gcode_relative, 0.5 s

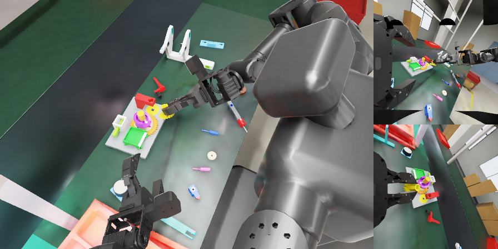R 419 -124 109, 70 33 -64, 8 -92 -39, 26. L 337 117 191, 44 -80 -41, -57 10 -81, 108. Camera 101 321 886, 25 -46 -85, -88 -47 0

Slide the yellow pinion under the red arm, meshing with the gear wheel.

T1 G91 G1 X20.0 Y-34.2 Z-23.8 A-10.7 B-15.6 C10.4 S0.0
T2 G91 G1 X-1.0 Y16.9 Z0.1 A-1.7 B15.7 C12.0 S107.5
